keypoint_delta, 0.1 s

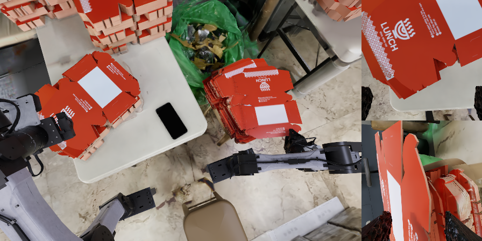R 566 975 202, 3 44 90, 3 90 -44, 50. L -353 513 123, -18 87 46, 94 0 35, 94. Camera 984, 0 96 27, 100 0 0

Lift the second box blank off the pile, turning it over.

R490523495498502499492501498 L500500500
